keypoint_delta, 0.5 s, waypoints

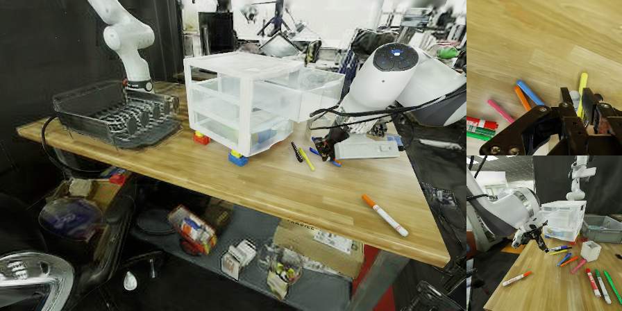R 297 371 579, 2 90 43, -100 3 -2, 14. Camera 445, 1 54 84, 100 -1 0

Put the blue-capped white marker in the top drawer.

R609321505501487521530493515
